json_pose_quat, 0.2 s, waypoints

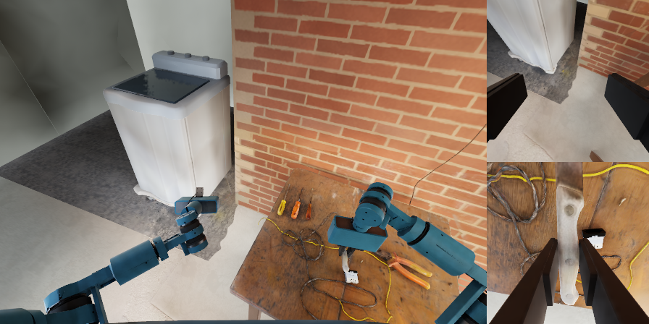R 444 -341 116, 1 0 -100, -23 -97 0, 17. L 668 157 122, 77 2 -64, 3 -100 0, 72. Base. Camera 60 -2 847, 76 0 -65, -1 -100 0
{"right": {"position": [0.444, -0.341, 0.116], "rotation": [0.001, -0.993, 0.115, -0.006], "gripper": 0.017}, "left": {"position": [0.668, 0.157, 0.122], "rotation": [0.004, -0.906, -0.013, -0.422], "gripper": 0.072}, "base": [0.000, 0.000, 0.000]}

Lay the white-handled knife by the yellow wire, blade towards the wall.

{"right": {"position": [0.442, -0.312, 0.102], "rotation": [0.000, -0.991, 0.135, 0.002], "gripper": 0.000}, "left": {"position": [0.668, 0.158, 0.122], "gripper": 0.071}, "base": [0.000, 0.000, -0.003]}
